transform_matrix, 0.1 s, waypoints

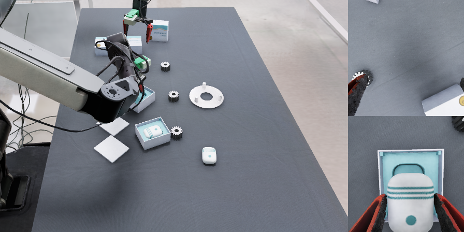R 376 -28 81, 24 23 -94, 67 -74 -1, 45. L 397 209 150, -17 -29 -94, -85 52 0, 99. Camera 369 -921 820, 12 70 -71, 99 -14 4
right matrix: 0.699 0.673 0.241 0.376 0.632 -0.740 0.232 -0.028 0.334 -0.010 -0.942 0.081; gripper: 0.045
left matrix: -0.490 -0.854 -0.174 0.397 -0.803 0.520 -0.290 0.209 0.339 -0.002 -0.941 0.150; gripper: 0.099

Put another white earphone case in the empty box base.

right matrix: 0.697 0.674 0.244 0.377 0.632 -0.738 0.235 -0.026 0.339 -0.009 -0.941 0.074; gripper: 0.039
left matrix: -0.493 -0.853 -0.173 0.397 -0.803 0.523 -0.287 0.209 0.335 -0.003 -0.942 0.151; gripper: 0.100
